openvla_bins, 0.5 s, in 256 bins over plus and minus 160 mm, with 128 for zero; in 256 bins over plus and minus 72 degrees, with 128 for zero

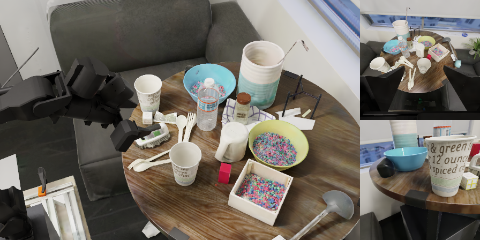R -94 -4 918, 72 16 68, 41 69 -60, 86. Camera 989, 0 -66 -76

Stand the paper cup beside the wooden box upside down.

148 159 163 130 127 121 255
